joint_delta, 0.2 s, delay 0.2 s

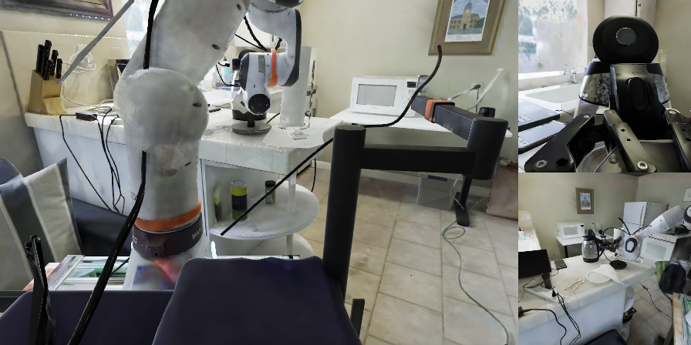R joints -60 33 50 -113 149 130 -2, 781 -118 173, 98 11 17, 11 -99 0, 36. Camera -473 -164 239, 94 1 -35, 1 -100 0

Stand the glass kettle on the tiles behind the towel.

R502500499501501500500529
